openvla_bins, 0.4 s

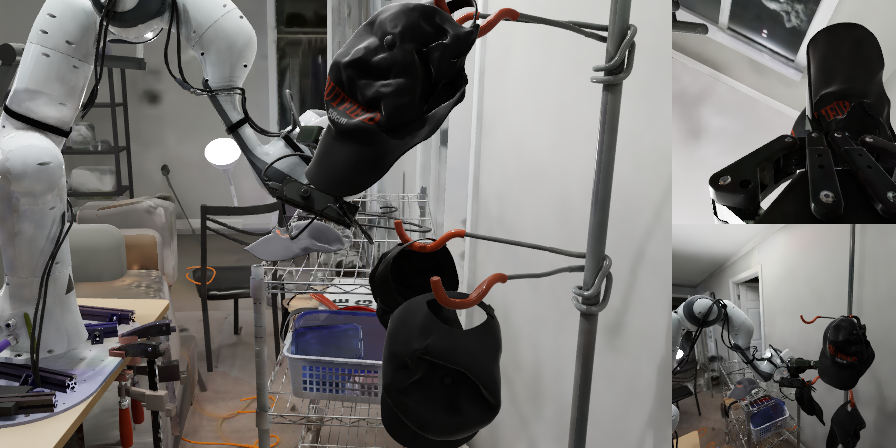R -6 -125 909, -9 -13 -99, 92 37 -13, 4. Camera 417, 0 -97 -23

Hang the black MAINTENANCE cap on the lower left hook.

132 136 133 129 129 128 0
